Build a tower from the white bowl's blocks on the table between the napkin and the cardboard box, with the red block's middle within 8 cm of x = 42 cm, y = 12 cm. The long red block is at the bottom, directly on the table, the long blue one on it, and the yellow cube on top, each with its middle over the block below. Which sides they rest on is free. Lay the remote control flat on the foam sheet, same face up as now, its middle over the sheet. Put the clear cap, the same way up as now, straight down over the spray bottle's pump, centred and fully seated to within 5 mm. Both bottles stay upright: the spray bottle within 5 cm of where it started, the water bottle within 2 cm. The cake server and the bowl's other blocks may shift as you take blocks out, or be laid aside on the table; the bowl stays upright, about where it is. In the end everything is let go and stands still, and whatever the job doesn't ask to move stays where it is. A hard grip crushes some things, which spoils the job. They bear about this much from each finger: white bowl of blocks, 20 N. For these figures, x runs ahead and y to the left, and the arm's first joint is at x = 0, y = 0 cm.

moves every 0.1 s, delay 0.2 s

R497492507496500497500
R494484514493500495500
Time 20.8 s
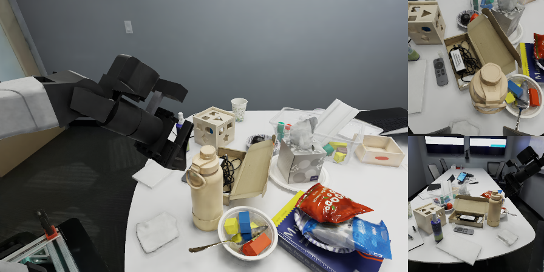C531 R480579349548570553574499433075

R489482544494494494486
R486493566493489496485
R490525574490488502500
R496548573489489506500
R505564564488491508500
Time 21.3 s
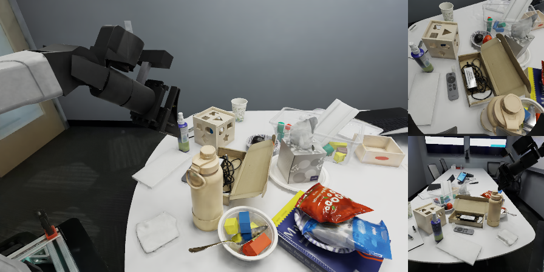C531 R476568367548564560582493443058

R509567561490491508500
R510567559492491508500
R508568558492490509500
R508570556492490508500
R508573553492490508500
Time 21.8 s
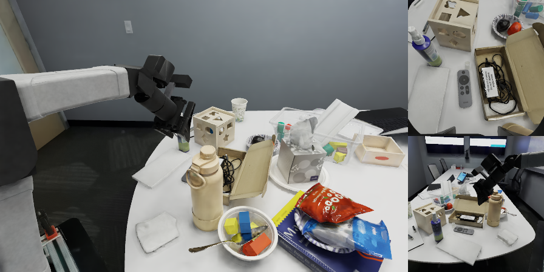C531 R479590391536576554587494452060

R505573539491492507500
R502570527491494507500
R498559515491495506500
R496549509493495505500
R494534504494496503500
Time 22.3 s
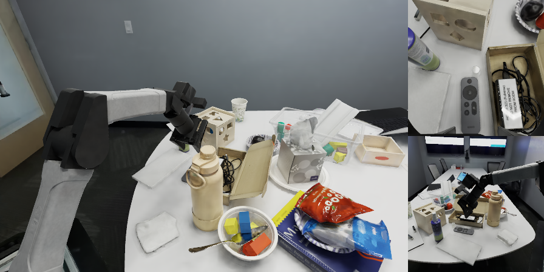C531 R485616409526583549590497457060

R493524501495496503500
R493519501496496502500
R493519501496496502500
R492522499496497503500
R492522499495497503500
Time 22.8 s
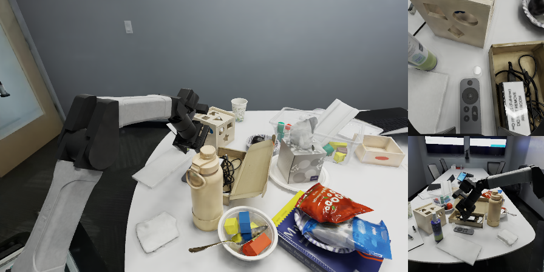C531 R485619410525584548591497458060

R492520499496497503500
R494515498497498502500
R496506498
R499501497
R500500497
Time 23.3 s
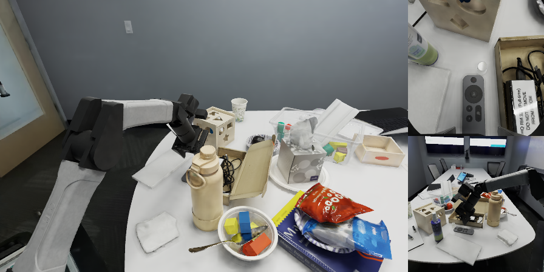C531 R483624411522586546592498461060

R500500497
R500500497
R500500497
R500500497
R500501497
R500500497
R500499498
R501497499
R501497500
R501497500
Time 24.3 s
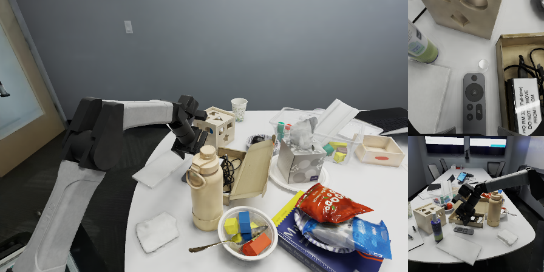C531 R483625410521587545592498461060

R501501501
R501506503499500500500
R501515505498500501500
R501524508497499501500
R502532510496499502500
R501538511496499502500
R501536510496499502500
R500530509497499501500
R501521510
R500516509
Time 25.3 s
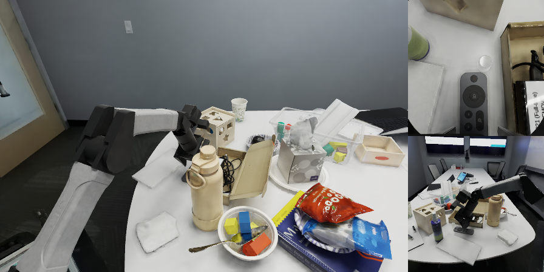C531 R484637411519589541592499461060

R501511510
R501508511
R501507511
R501506511
R501506511
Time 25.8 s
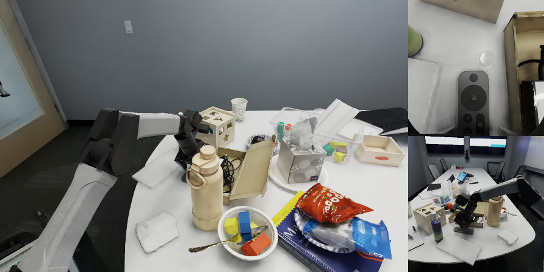C531 R484640411518590540592499461060

R501506511
R501505508
R500503505
R501500503500500500493
R502498503500500500493
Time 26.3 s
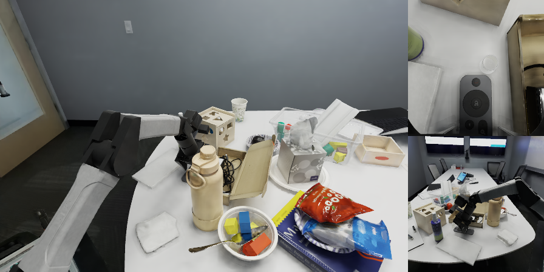C531 R483642413518590540592499462060

R502499501500500500487
R499501496499500501487
R498503495498500501487
R499503495498500501487
R499503495498500501487
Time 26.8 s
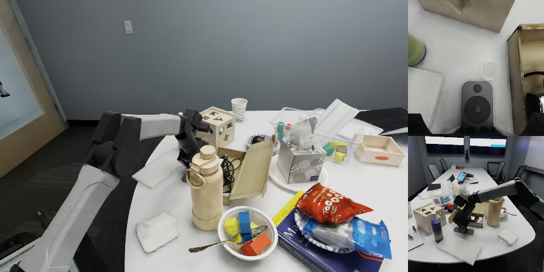C531 R484641415519589542592499462045

R499504494498500501487
R499504494498500501487
R499504494498500501487
R499503494498501501493
R498503495498501501492
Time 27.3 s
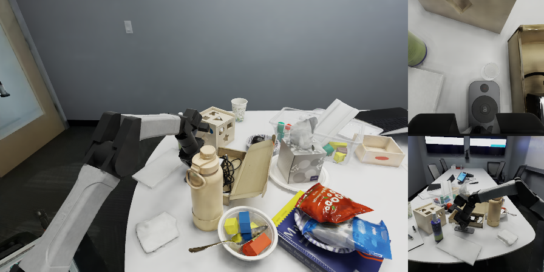C531 R484641415519589542593499462013

R499504495
R499503495
R499503495
R494493489498502501500
R490483482497504501500
R475476483497507501500
R463468490498510501500
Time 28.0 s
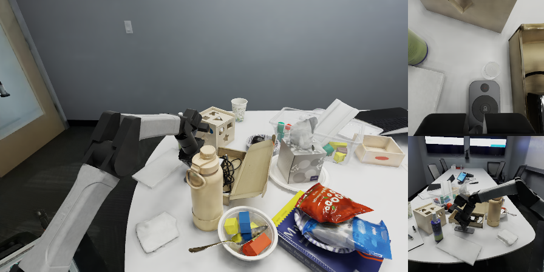C531 R483641414518589542593499462000

R450466504500510500500
R442465517503509499500
R445463532508508497500
R452462541512507496500
R468467546514506495500
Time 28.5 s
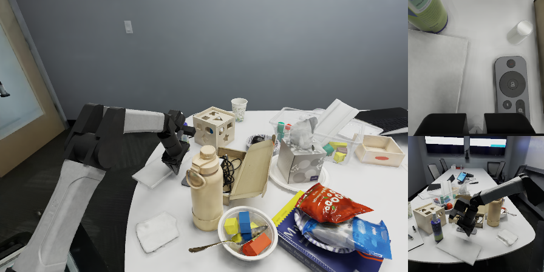C531 R466640409516594531590498457000

R480472551515505495500
R494481546513505496500
R502498533508504497500
R504505518504504498500
R504503513503503498500
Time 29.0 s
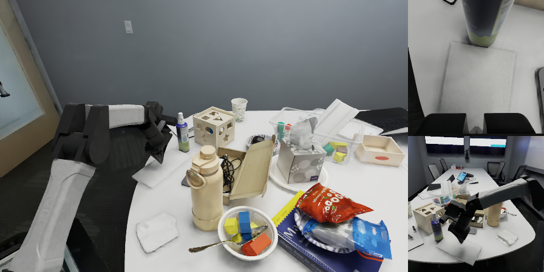C531 R451636420519590538590500457000

R504492515505503498500
R504486517507503498500
R504485517507503498500
R504485517507503498500
R503486516507502498500
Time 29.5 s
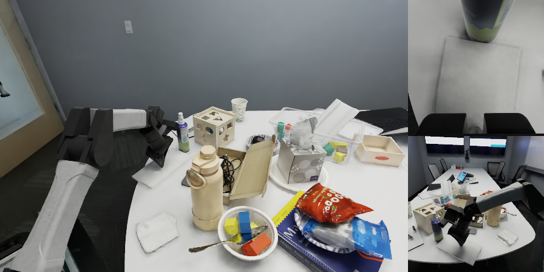C531 R452640420519592535590499456000

R502491512505501498500
R500496507503500499500
R500497506
R499498506
R499498506
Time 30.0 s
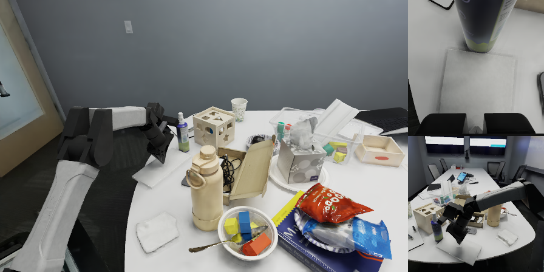C531 R453637423521590538589499453000

R499498504
R499499503
hold
hold
hold
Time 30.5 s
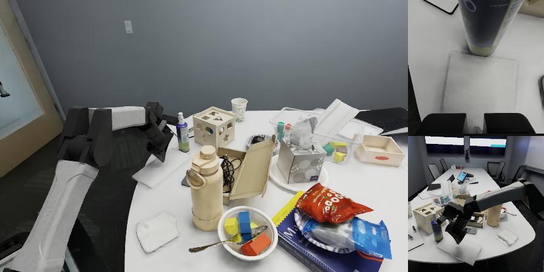C531 R452637424522589541589499454000

hold
R509492493500496500500
R518483486501492499500
R532470470501490499540
R544455454500489499540
R554438450503489499540
R557428452506489498524
R546450460504492500512
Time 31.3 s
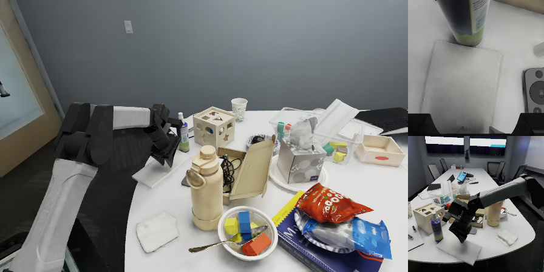C531 R464632414520590539591498459048

R533480466500495502500
R515511475495496504500
R499528482492495506500
R492526486492495506500
R491525487492495506500
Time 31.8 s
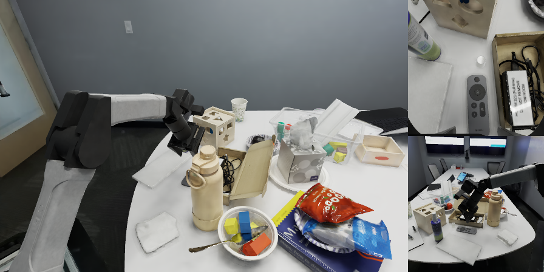C531 R481619406523586546591497459059

R492518487494496505500
R493511488495496504500
R493509488495496504500
R493509488496496504500
R493508488496497504500
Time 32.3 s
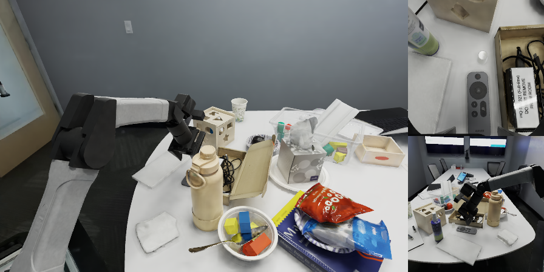C531 R481623406521588543592498460059

R494508489496498504500
R495504491497499502500
R499501495
R500500497
R502497500
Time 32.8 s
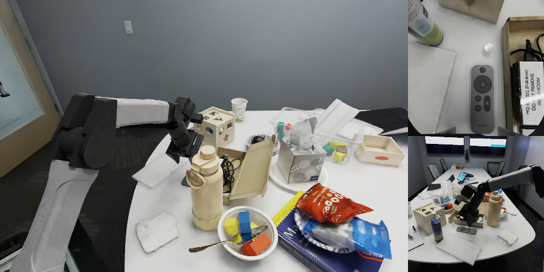C531 R478626403516590541593500464059

R502495501
R502495501
R502495501
R502496501
R502496501
R502496501
R502496501
R504500503500501500500
R507505504
R510514507499502500500
R513523510498502501500
R513533513497502501500
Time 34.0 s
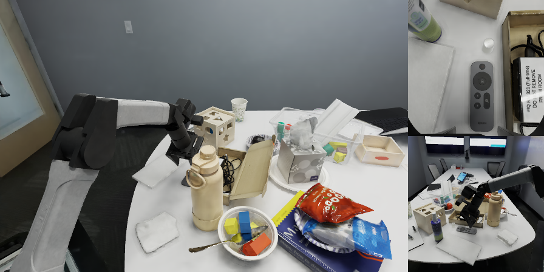C531 R479626402516590540593500463059

R510543511495501502500
R506543508495501503500
R505539508496501502500
R505529508497501501500
R505522509
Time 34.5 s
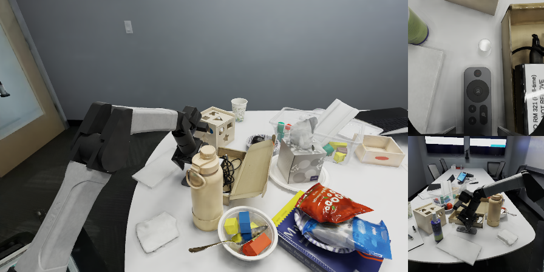C531 R482636405515592537593500462059

R505516508
R504514505
R503513504
R503513504
R503513504
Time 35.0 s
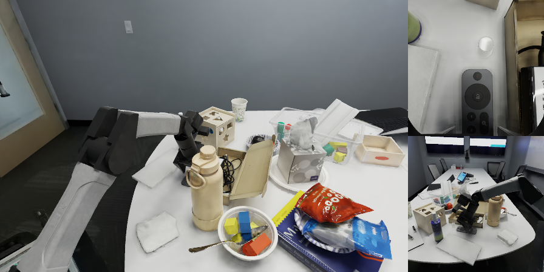C531 R483640406515592536593500462059

R503513504
R502512503
R501508501
R501502501500500500493
R500501501500500500493
R500501501500500500487
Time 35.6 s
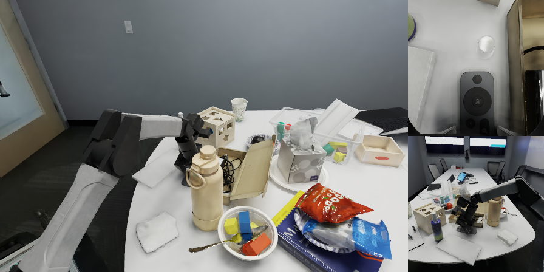C531 R483643407514592535593500462056

R500501501500500500487
R499501500500500501487
R499501500500500501487
R499501500500500501487
R499501499500500500493
